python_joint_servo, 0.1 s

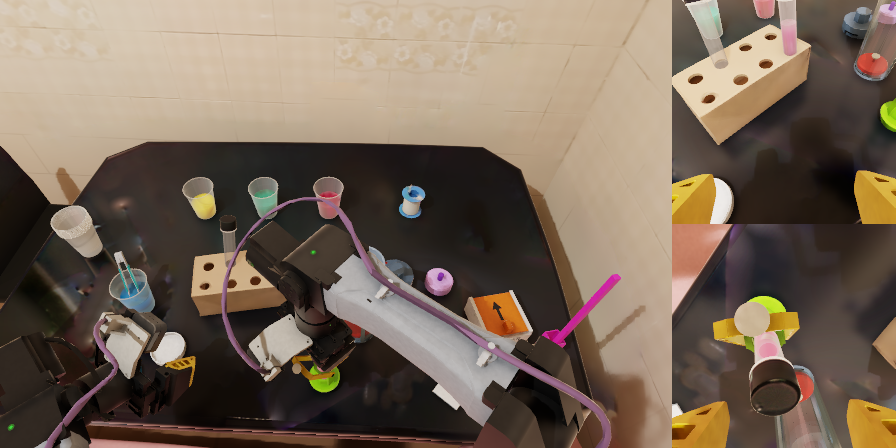R joints 52 101 95 -78 2 -82, 221 20 170, 10 7 -99, 72 69 12, 57. L joints 42 35 34 -60 56 56, 189 235 173, 75 -43 -50, -50 -86 -1, 68. Camera -61 -31 788, 64 4 -77, 7 -100 0
right.servo_j([0.900, 1.768, 1.666, -1.355, 0.030, -1.431])
right.gripper.move(0.057)
left.servo_j([0.726, 0.609, 0.590, -1.046, 0.971, 0.986])
left.gripper.move(0.068)

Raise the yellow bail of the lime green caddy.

right.servo_j([0.994, 1.796, 1.697, -1.392, 0.146, -1.335])
right.gripper.move(0.068)
